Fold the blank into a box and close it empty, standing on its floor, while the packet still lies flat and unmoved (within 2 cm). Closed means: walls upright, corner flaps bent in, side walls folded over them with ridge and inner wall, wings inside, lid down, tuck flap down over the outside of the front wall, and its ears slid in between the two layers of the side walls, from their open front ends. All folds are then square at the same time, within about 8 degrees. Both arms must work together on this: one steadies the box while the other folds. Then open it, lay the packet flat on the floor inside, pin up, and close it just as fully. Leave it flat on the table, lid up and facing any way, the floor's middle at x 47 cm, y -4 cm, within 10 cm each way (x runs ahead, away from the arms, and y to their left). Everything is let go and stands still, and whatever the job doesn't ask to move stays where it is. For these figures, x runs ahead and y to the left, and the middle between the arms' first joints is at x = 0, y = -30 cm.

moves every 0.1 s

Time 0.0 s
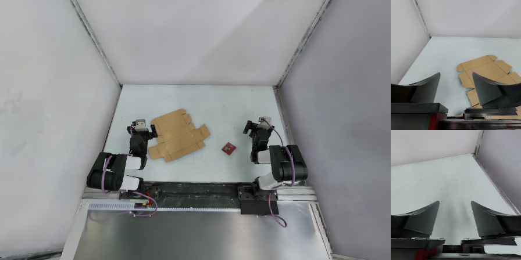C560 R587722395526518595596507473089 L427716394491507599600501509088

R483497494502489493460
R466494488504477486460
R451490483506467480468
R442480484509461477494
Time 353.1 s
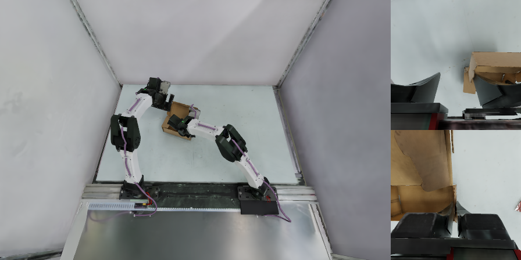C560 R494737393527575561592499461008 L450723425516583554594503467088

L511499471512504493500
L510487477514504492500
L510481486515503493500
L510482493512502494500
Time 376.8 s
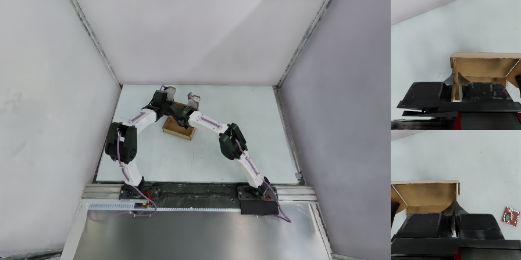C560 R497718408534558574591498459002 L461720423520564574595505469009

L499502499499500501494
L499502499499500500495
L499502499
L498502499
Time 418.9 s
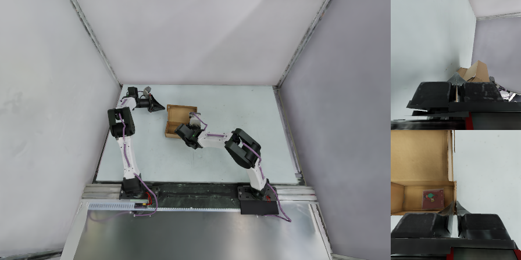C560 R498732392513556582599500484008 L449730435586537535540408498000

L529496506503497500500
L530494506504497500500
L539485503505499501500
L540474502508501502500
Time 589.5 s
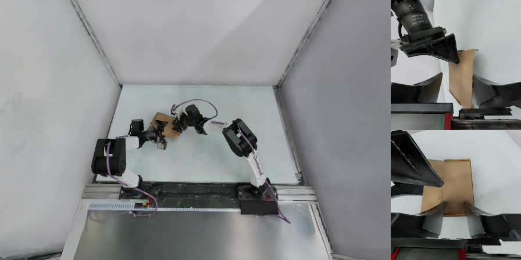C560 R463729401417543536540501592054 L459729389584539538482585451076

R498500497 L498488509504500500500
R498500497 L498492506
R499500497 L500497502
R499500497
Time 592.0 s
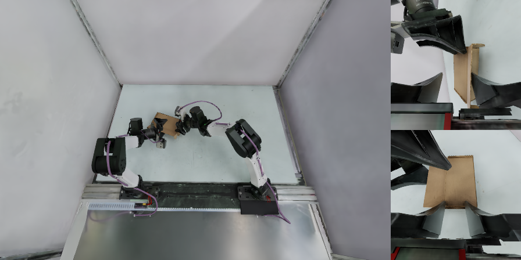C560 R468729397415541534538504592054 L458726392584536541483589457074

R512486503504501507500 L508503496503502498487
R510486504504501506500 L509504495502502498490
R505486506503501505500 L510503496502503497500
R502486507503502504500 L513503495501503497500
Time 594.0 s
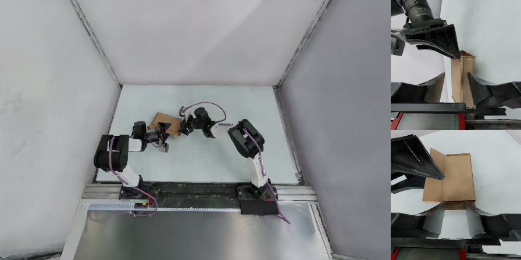C560 R472728398414538535540505592054 L463729388588531536484590460063

R496488503504499503500
R496492502503499502500
R497496501
R498498500
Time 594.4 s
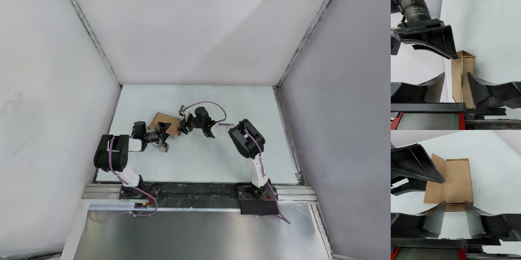C560 R471726398414535536540503592054 L463729388588531537485590460063

hold
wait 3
R502503497498500496500
R505507495496500493500
R507508494495500491500
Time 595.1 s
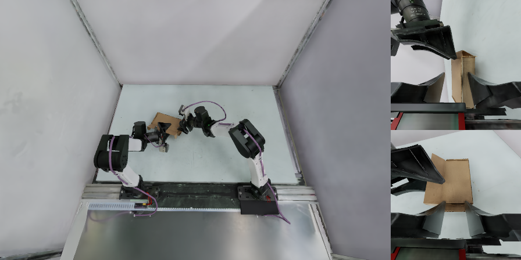C560 R471725399414536536539503592054 L463729388588531537485590460063

R509507495494500491500
R507503496496501492500
R506500498497501493500
R505501498497501495500
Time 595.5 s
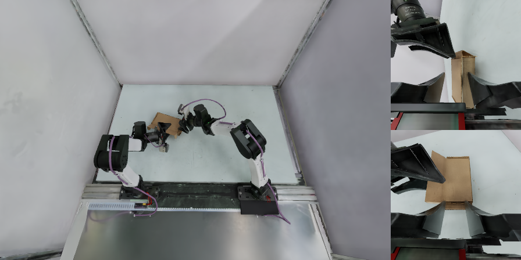C560 R472724398415541534538502592054 L463729388588531537485590460063

R505503499498501496500
R504506498498501496500
R503507497498501497500
R503508498498501497500
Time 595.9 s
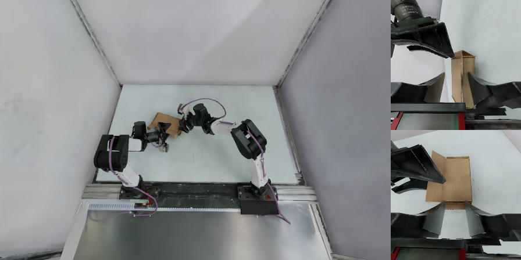C560 R472724398416542534538502592054 L463729388588531537484590460063

R503510499498502498500
R503512499498502498500
R503514498
R503515498
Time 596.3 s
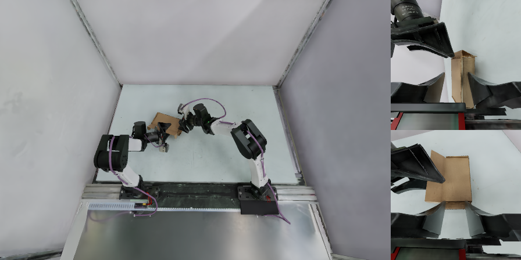C560 R472724398416542534539502592054 L463729388588531537484590460063

R503516498
R503518498498501498500
R503519497498501498500
R504521497497501497500
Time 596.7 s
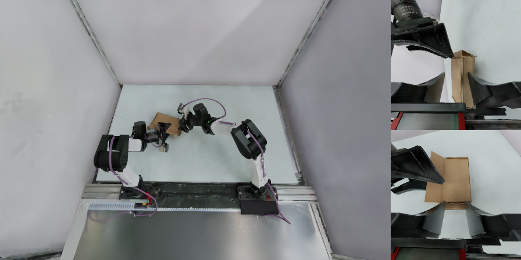C560 R472723399416541535539501592054 L463729388588531537484590460063

R504523496497501497500
R505523496496501497500
R504523496496501497500
R504523496496501497500
R504523495496501497500
R504523496496501497500
R504523496496501497500
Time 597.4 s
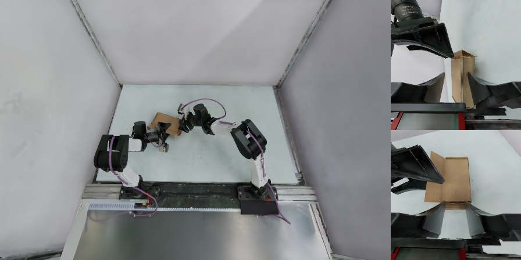C560 R472724399416542535539501592054 L463729388588531537484590460063

R504521497497501497500
R503516498497500498500
R502509499
hold
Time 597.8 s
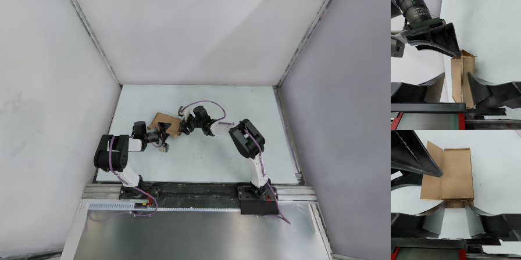C560 R473729398417545534540503592054 L463729388588531537484590460063

R499499499
R499499499
hold
hold
R499499499
R499499499
R499499499
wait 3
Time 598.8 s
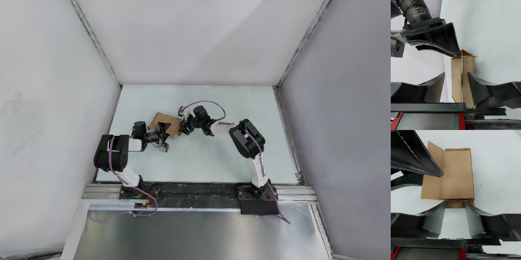C560 R473729398417545534539503592054 L463729388588531537484590460063

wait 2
L500497500
L500494500
L501490500501500499500
L501486501
L501479502504500498508
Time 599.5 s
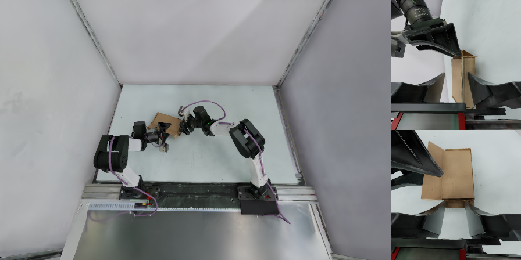C560 R473729398417544534539503592054 L463729388588531537484590460063

L501476501505500497508
L501475501505500497506
L501476501504500497500
L502476501503500497500
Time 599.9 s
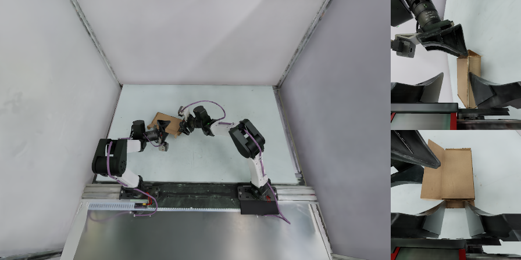C560 R473729398417544534539503592054 L463723389588529539485592465070

L502476502503500497500
L502476503503500497500
L502476505504500497500
L502480505503501497500
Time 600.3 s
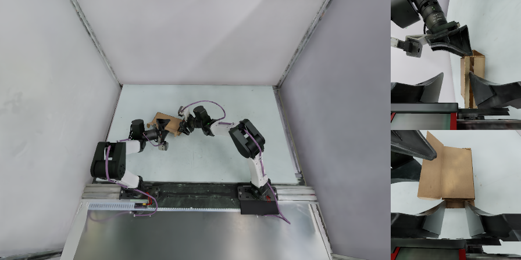C560 R473729398417544534539503592054 L464720389588527540487593466070

L502482505503501498500
L502483505503501498500
L502483505503501498500
L502483505503501498500
L502483505503501498500
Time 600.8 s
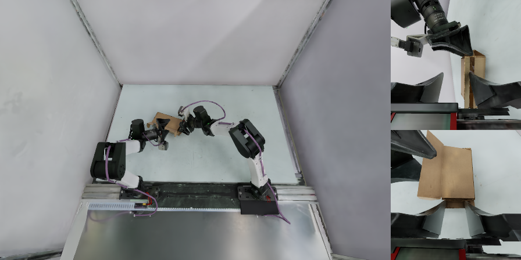C560 R473729398417544534539503592054 L464720389588527540487593466070

L502484504503501498500
L502489502
L502496500
hold
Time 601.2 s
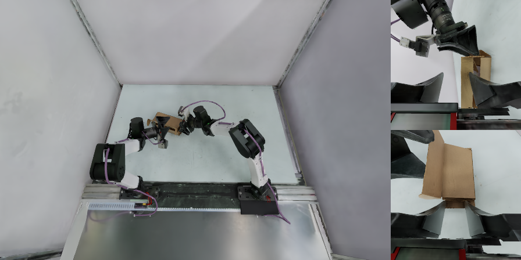C560 R473729398417544534539503592054 L464715390588524540488594469070

hold
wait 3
L497503494
L494505488500501500500
L491505483502502500500
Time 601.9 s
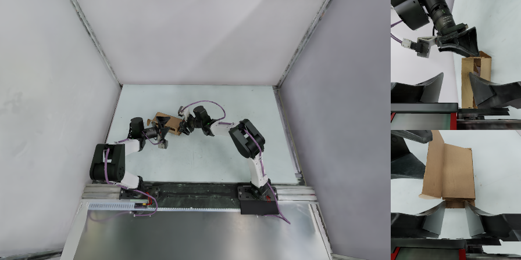C560 R473729398417544534539503592054 L465715389589523539489595470070

L488506479503502501500
L484514477
L483520478502501501500
L482526479501500501500
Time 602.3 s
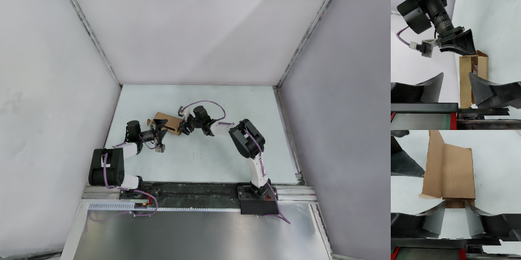C560 R473729398417544534539503592054 L461715385590522539488596474070

L482529479501499500500
L485526486502499500460
L489524493502499500460
L492525496500499500460
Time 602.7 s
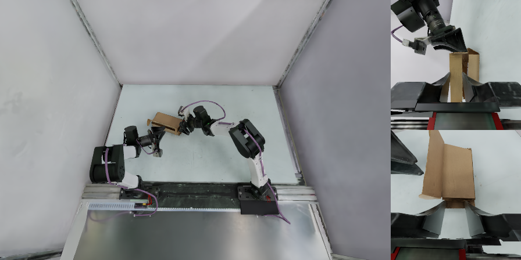C560 R473729398417544534539503592054 L457721382589521540489596474030

L493527496498499500468
L493522494497499500473
L494516494498499500489
L496507495501499500500
